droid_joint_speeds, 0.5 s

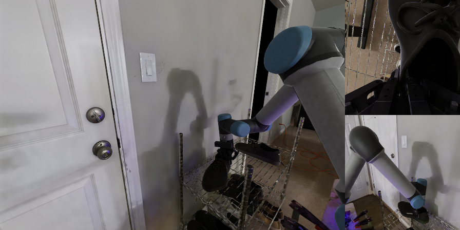R joints -204 -55 109 -137 -96 -132, 540 -127 -41, -15 -5 -99, 94 30 -16, 8. Camera 154 553 466, 79 -55 -26, -58 -81 -4

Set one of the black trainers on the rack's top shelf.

[0.13, 0.03, -0.02, -0.08, -0.06, -0.59, 1.00]
